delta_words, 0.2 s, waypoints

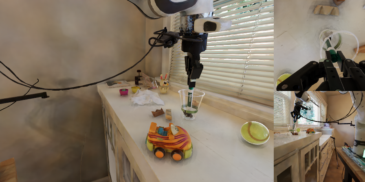R 195 107 471, 11 97 20, 11 -21 97, 17. Camera 263, 0 28 96, 100 1 0

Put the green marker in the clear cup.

R left 8 down 13 near 6 tipnear 1 ccw 2 tipright 1 close 17
